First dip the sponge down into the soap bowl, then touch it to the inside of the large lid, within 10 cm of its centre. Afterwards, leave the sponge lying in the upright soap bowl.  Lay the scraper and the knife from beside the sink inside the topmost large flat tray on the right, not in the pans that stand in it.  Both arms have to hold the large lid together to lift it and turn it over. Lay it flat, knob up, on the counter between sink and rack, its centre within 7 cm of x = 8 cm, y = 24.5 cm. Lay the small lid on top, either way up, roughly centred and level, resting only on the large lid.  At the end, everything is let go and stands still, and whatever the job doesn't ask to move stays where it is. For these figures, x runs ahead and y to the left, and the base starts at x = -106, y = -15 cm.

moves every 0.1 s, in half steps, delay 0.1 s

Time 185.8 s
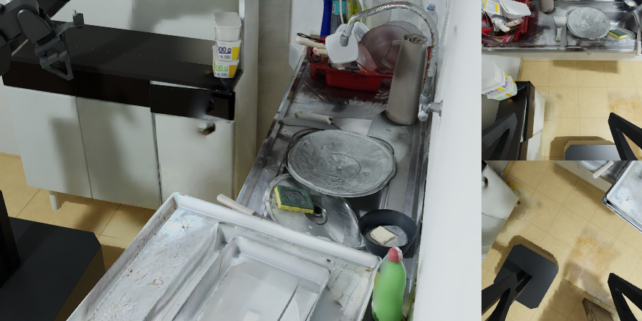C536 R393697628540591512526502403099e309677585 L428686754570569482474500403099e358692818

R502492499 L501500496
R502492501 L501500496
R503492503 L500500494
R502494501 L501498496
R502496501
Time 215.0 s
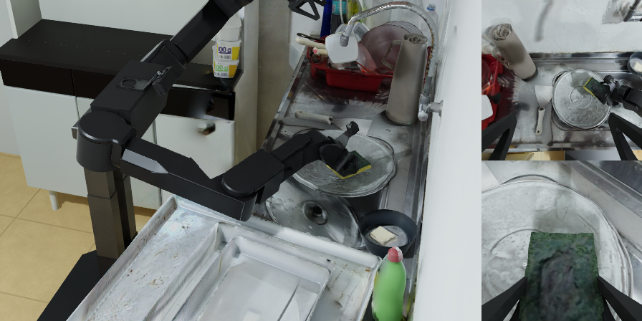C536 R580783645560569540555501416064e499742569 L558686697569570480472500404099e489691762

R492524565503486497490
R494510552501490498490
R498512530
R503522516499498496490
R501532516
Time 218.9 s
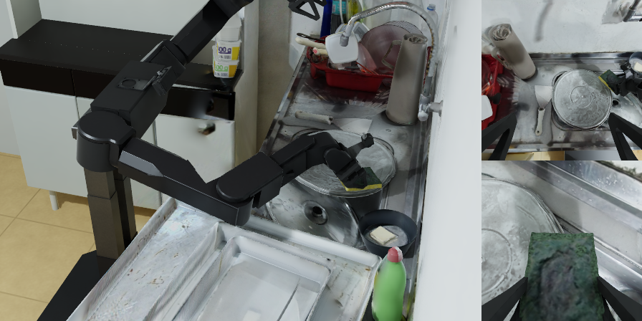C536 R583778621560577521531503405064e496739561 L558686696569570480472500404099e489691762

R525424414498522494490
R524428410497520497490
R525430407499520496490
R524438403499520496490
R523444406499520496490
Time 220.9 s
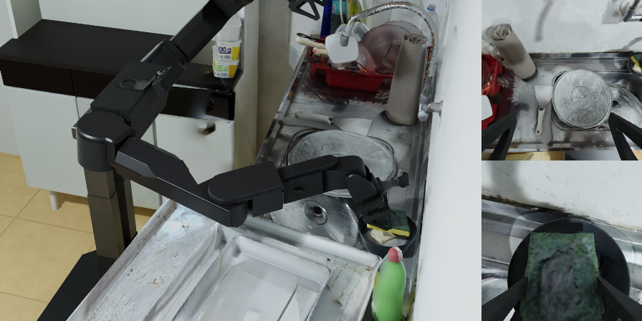C536 R593773572556583496494499400064e492734553 L558686696569570480472500404099e489691762

R506464471502504493490
R506460477502502493490
R505462480500502494490
R503462482502502493490
R504460484502502493490
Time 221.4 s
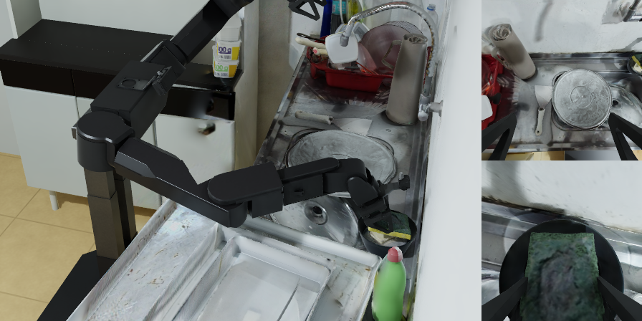C536 R594774570557582495494499400064e491733552 L558686696569570480472500404099e489691762

R504462484502502493490
R503468489
R504470499
R504476501
R503488503
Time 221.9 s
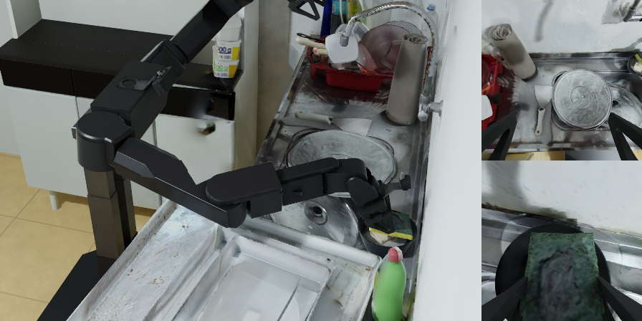C536 R594771567558581495492500400064e491733551 L558686696569570480472500404099e489691762

hold
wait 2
R501502510
R501504518499498502490
R501506518
R501506518 Le479478500
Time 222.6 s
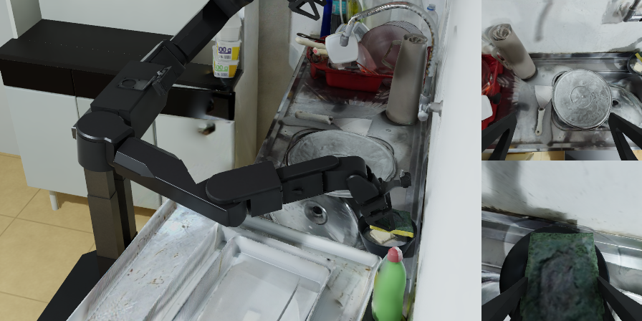C536 R594770568558581496492500400064e491732551 L558686696569570480472500404099e488690762

R501516512 Le475472499
R500530508 L498494507
R500540508
R498548509 L501504496
R496550507 L501504498e474472497
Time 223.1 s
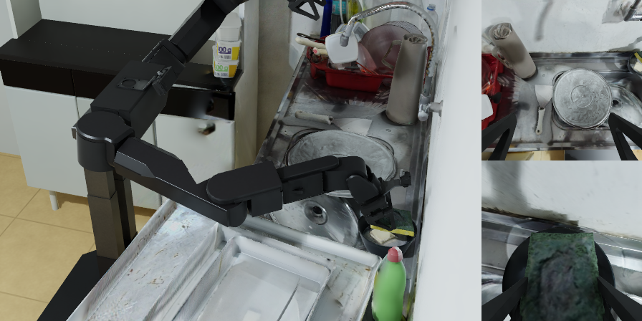C536 R595771569559580496492500400064e491733552 L557686697568570480472500404099e486688762

R498542507 L499502496e470466496
R500534506 L497494505
R500532506
R498536507
R497540505 Le476474495
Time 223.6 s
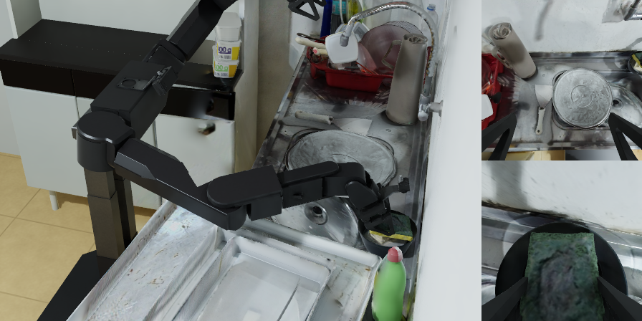C536 R595776570560580497493501400064e491735552 L557686696569570481472501404099e483685761

R497538503 Le474470495
R497532503 L497494505
R497526503
R497524503
R499522502
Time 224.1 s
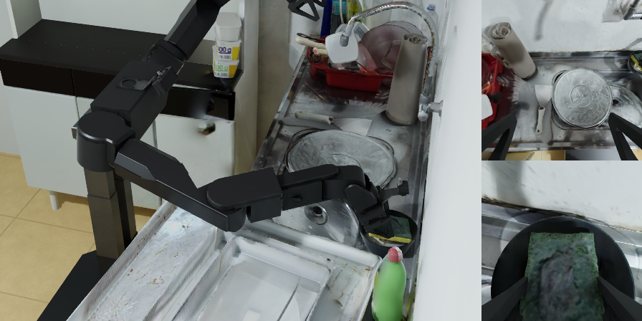C536 R595778570559580497493501400064e491737552 L557687696568570481472501404099e480682761

R499520502
R498514501
R498512501501500502515
R498508501501500502515
R498506501500500500511
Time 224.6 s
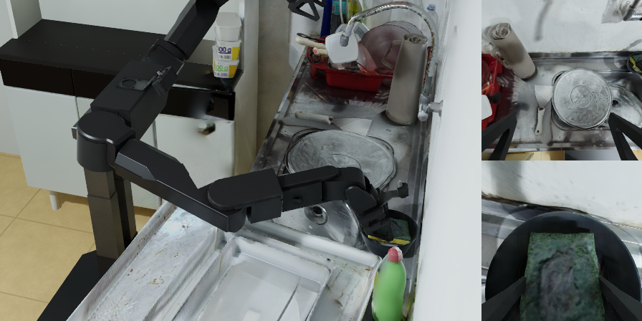C536 R594781570558581496493500400076e491738553 L557687696569570480472500404099e480681761

R502496499
R502490499
R501490498
R502490499
R501492498
R499496496
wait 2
R498480499 L502504501
R496462499 L503508503
R492434502 L504520507
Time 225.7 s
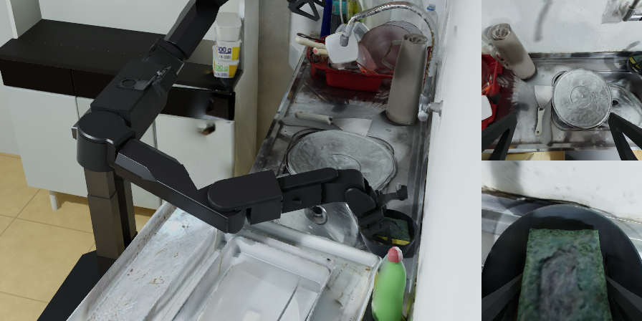C536 R594781570557582496493500400077e491738552 L558687696569570480472501404099e479681761

R490416507498498499500 L505532511
R492432509497496497500 L503532510e492506509
R474460524489488499482 L504548513499500504460e494514514
R449484533482482503482 L503550518501500504460
R452490535484482503491 L503542516501502502469
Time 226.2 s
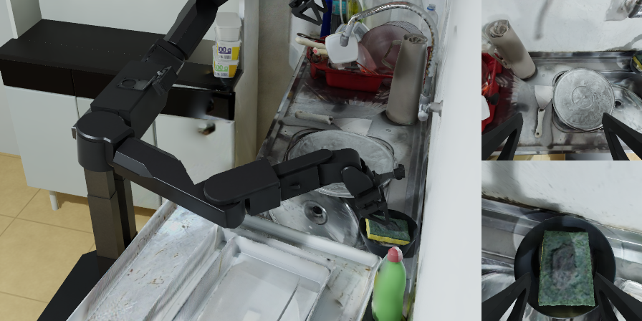C536 R588768573557582493498493400058e489731548 L559692697569570480472500404065e479682762

R450490544484480503500 L504548515501500502489
R443490548482480503500e484498480 L506556513
R444488545482480501500e484494480 L504556515502502506500
R443492548484478503500 L504554515
R438494545480478504500 L507552517
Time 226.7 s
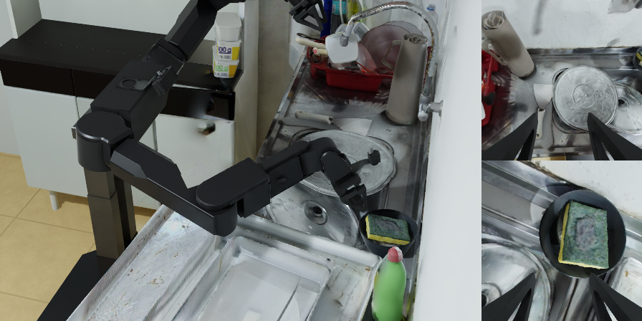C536 R576767581555583490512481403059e485730544 L561699699568570479471499404054e479686764

R445488541482480501500 L504554515
R444488543482478501500 L504554515
R440490544480478504500e493456496 L504554515e509542518
R443492540482480503500e494448500 L503552516e509542518
R441488540480480504500 L500552513
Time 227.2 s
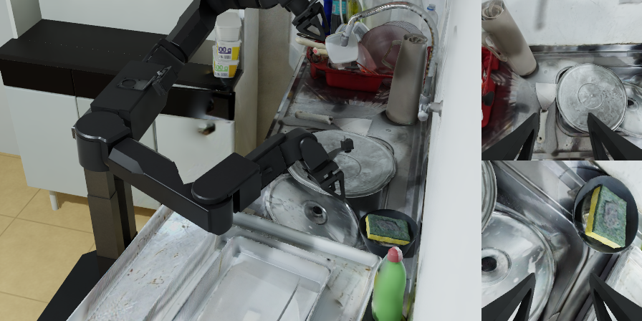C536 R562766591554583486528466410059e483725542 L563708702568571480471500404054e481691767

R437494541480478504500 L501542512500502500500
R441498540482478503500 L501544512
R441496540482480503500e499440517 L503550516
R439490541480480504500e501426525 L503550516502502501500
R443488540478478504500 L502550514
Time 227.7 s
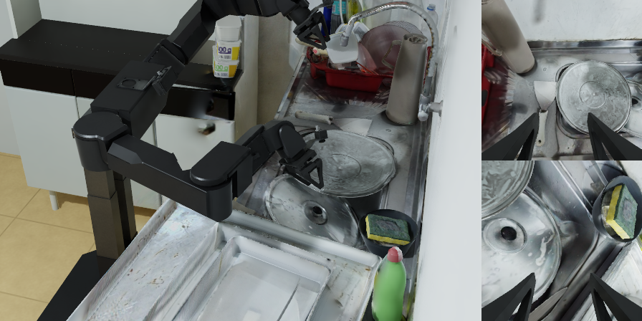C536 R547765599554582479544452424059e483714544 L564716704567570478469500405054e481697770

R447500540483472505487 L503558518
R445506526481466508487e490452509 L504562520e503542516
R451504510486464508492e477444498 L502572522502500506500e501546518
R457498494486464508500 L501568518
R460506485488468510500 L503556518
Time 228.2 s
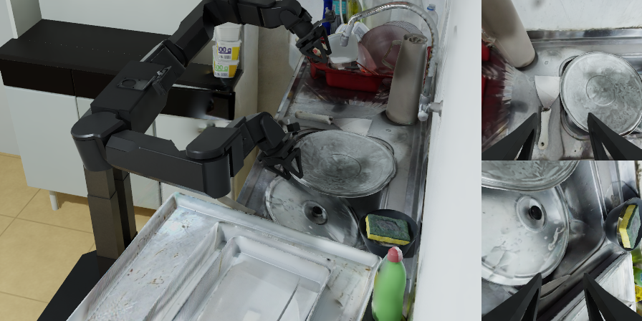C536 R536765606555582484564446445045e480702546 L567729707566572479469500405054e482703772

R459512487489468512500 L503560518
R460506493488468510500e469466488 L502566520501502504500
R462502490490468509500e468462491 L502570520
R461502488488466510500 L505566526
R461506486488468510500 L504566528
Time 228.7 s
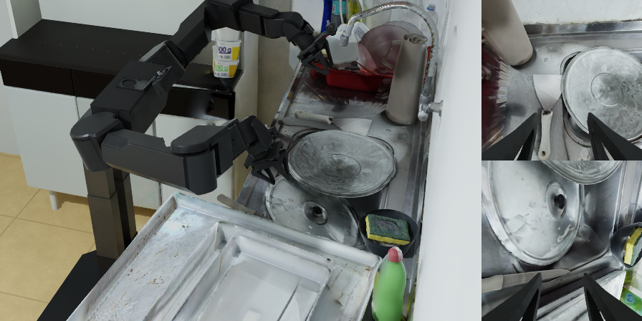C536 R526766604552585494583448478045e473696541 L569741709566572477467500406054e482708773

R462506490488468510500 L504566528
R464502492490468507500 L506568529
R466502489490468507500 L506568529501498504500e498532509
R464504490490468507500 L508566535e498532509
R466504491490468507500 L510560535
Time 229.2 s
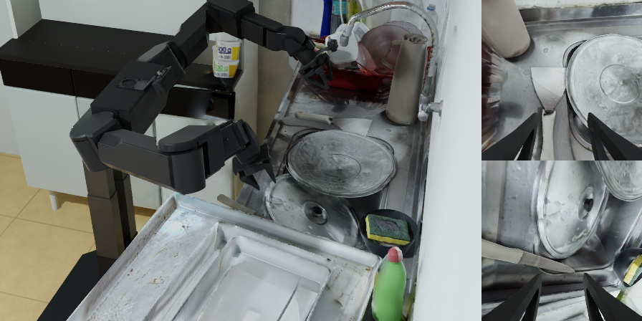C536 R517769603546589500589455507045e467693537 L570754711564573476465500406054e483711774

R464504492488468508500 L512552534502496501500
R468502491490470507500e486502487 L507556531
R471502494492474507500e488504487 L505556532
R478502496495480504500 L505546530
R487504500499488502500 L501530527
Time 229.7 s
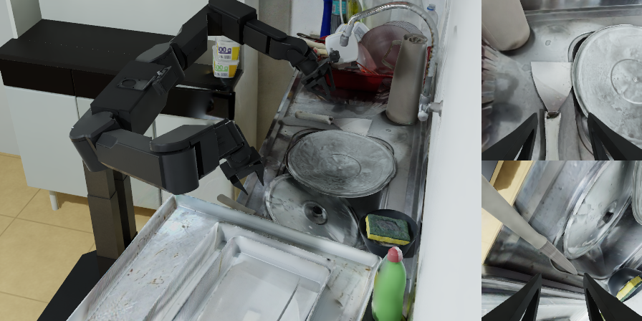C536 R509770600539592502586463535045e464692535 L573764714564573475465499406054e484714774

R485502500499488502500 L501526525
R485502498495484504500 L500526523
R481502499495484506500 L501532525
R484500501497486503500 L501528525
R490498501498490501500 L500522523e492518509
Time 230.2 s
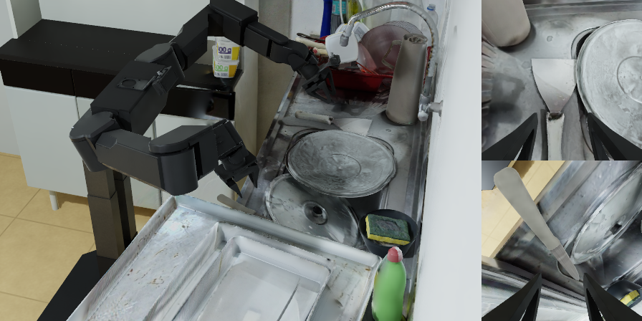C536 R505772600535594503582468547045e464692535 L574768715564573476465499406054e485715774

R490496501498490501500 L498520521e492518509
R489498499496488501500 L499518519
R489496499498490501500 L502508520
R496494501 L500510521
R500494500 L497510520
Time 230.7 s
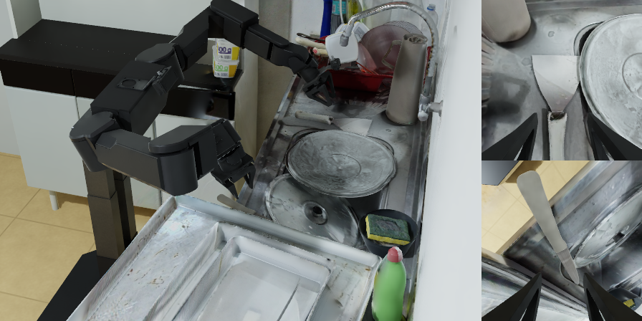C536 R503772600532595504578471555045e463692535 L574771716563574476465499406054e485717774

R500494500 L497508520
R500494500 L497508518
R500494500 L497508520
L498506513
L500502508
